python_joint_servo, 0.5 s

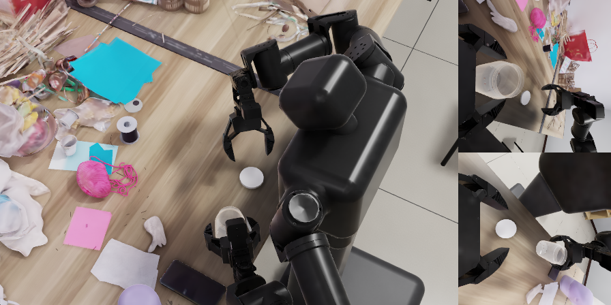R joints -42 -51 59 -129 -8 23 81, 240 -41 75, -43 48 -77, 75 66 0, 91. L joints 75 43 17 -146 17 1 -19, 211 147 59, 58 -69 -43, -76 -64 0, 94. Camera -194 878 1675, 26 -48 -84, -88 -48 0
right.servo_j([-0.737, -0.897, 1.026, -2.245, -0.145, 0.408, 1.413])
right.gripper.move(0.091)
left.servo_j([1.301, 0.751, 0.305, -2.554, 0.301, 0.026, -0.331])
left.gripper.move(0.094)

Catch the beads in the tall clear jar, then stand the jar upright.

right.gripper.move(0.090)
left.servo_j([1.488, 0.659, 0.478, -2.570, 0.333, -0.101, -0.430])
